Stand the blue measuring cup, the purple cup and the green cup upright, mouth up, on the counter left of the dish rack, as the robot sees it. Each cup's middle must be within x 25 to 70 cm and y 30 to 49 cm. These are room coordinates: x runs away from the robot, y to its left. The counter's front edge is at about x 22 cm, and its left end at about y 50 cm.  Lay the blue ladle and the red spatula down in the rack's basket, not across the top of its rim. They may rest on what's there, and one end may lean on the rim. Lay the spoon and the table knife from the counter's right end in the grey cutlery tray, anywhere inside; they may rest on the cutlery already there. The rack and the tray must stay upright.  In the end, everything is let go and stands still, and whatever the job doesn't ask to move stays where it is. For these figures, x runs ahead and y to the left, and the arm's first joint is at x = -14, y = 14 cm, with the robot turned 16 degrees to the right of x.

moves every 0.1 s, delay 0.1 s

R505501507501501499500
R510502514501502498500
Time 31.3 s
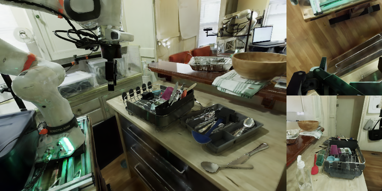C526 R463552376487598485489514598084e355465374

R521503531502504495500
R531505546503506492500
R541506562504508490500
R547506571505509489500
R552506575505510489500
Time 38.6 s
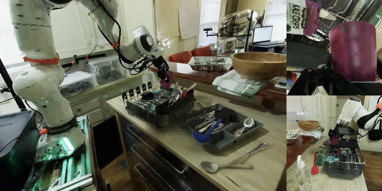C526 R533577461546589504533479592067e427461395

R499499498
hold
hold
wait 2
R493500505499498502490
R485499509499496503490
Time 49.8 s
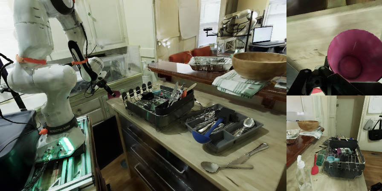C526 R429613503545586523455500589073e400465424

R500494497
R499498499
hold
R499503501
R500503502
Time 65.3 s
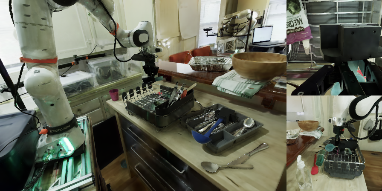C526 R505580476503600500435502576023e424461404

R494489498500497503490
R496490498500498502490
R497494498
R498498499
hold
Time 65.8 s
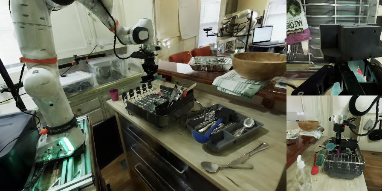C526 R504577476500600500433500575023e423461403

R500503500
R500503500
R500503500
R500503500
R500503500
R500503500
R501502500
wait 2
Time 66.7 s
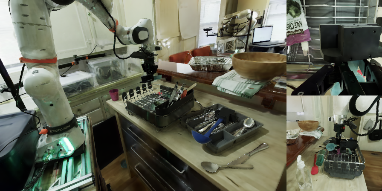C526 R503577476499600500433500574023e423461403

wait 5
R496500508501498500490
R490499515501496500490
R477498532501491501490
R465498547501487501490
R453497562502483502490
R446496570502480502490
R444496572502479503490
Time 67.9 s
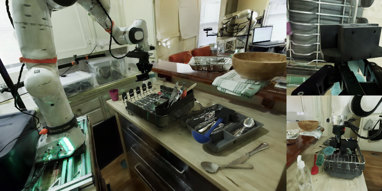C526 R492577489499600501425498566023e422461406

R444496572501478504490
R448506570501479504490
R451516568501480505490
R462539558503483506490
R472559550503486506490
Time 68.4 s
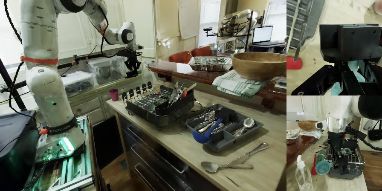C526 R470578515494600505411493545023e423465414

R487575538505491506490
R497584530506494506490
R502579522506496505490
R503569519505497504490
R504552515504498503490
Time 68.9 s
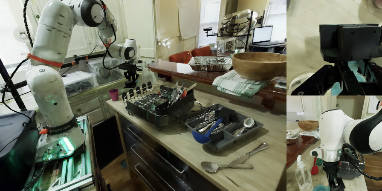C526 R464605526486599509408483536023e434477425

R504538514504498502490
R504527512503498501490
R503522510503498500490
R502519508
R502518507
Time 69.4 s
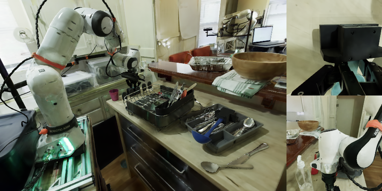C526 R464619528482598513409479536023e440487430

R502513505
R502508505
R503504504501498499519
R502502504500498498519
R502502503500498498519
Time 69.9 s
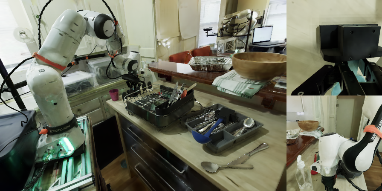C526 R464623529482597514409478535026e442489432

R502502503500498498513
R501503502
R501503502
R501502501
hold
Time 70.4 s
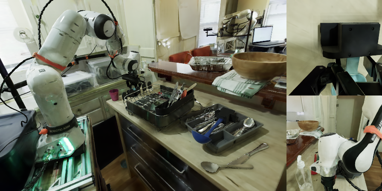C526 R464623530483598514408479534042e441489432

hold
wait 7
R501492498
R502483497
R505466494500502500500
R508450489499503500500
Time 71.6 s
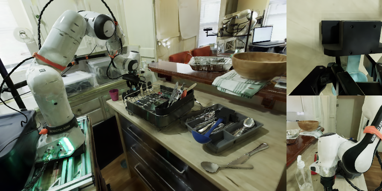C526 R465622531484598514408480534042e441489432

R512438479496513500500
R512432470492522499500
R512430462489532498500
R512431456488538497500
R515435454487542497495
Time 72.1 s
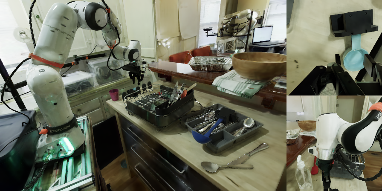C526 R475600526492599512418486556042e435478425

R519438453487544497494
R531448454489545499495
R542458456491545500500
R558473460493545503500
R568484466496545505500
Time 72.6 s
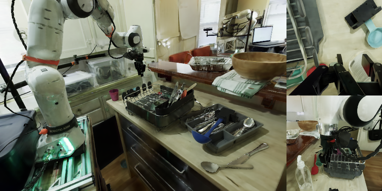C526 R490580512500600504458496591036e429470419

R574492471499545507500
R577497477500544509500
R578502480501543509500
R579505484502543510500
R577514483502541509500
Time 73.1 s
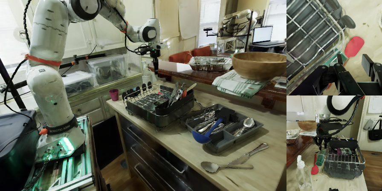C526 R521577500498600506511494599036e438476418

R575521482502539509500
R571533479502535509500
R568542478503533509500
R561546478503529508500
R556547479503527508500
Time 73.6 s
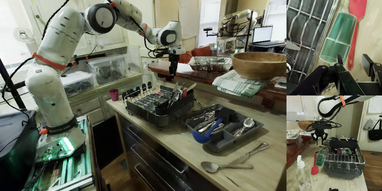C526 R547585490497599510547493588036e451489420

R546541483502522507500
R538534487502519507500
R527524494502515506500
R519517498502512505500
R510509501502509505500
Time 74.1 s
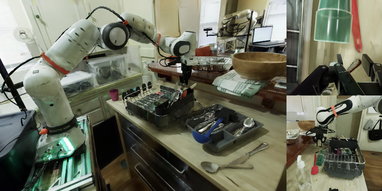C526 R565600481496599512566494574036e462506419

R503504502502507505500
R499500502502505505500
R497499501502504504500
R496500500502504504500
R495501500502504505500
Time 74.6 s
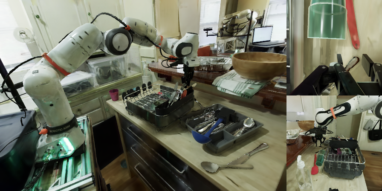C526 R566601482496599513568493573036e464510420

R496501499501503504500
R498501500501502503500
hold
hold
R499500502
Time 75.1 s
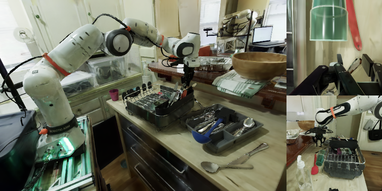C526 R566601481493599514571495571036e464511419

hold
hold
hold
hold
hold
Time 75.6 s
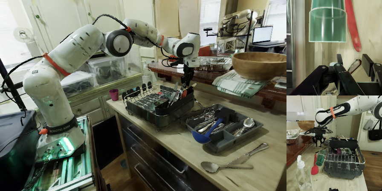C526 R565601482493599515571495570036e465512419

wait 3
R499508499
R498516499
R497530500
R496543501
R496546504
R497544506
R496538509
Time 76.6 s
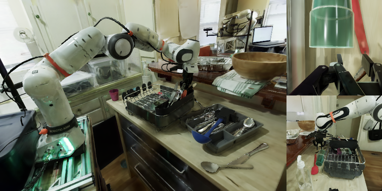C526 R563613482490599514571497570036e465516420

R495532511500500497500
R496525511500500497500
R496521510500500497500
R499514507500500497500
R501508504500501497500
